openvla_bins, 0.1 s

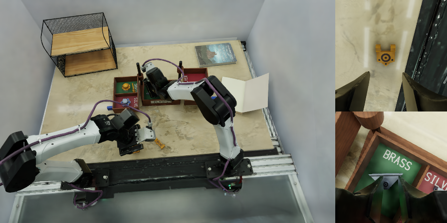R -77 -112 1034, -38 -26 89, 85 -47 22, 26. L -163 151 874, 33 39 86, 21 86 -47, 54. Camera 902, -1 -47 -88

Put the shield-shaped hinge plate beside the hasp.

128 128 128 128 128 128 74 128 128 128 128 128 128 157
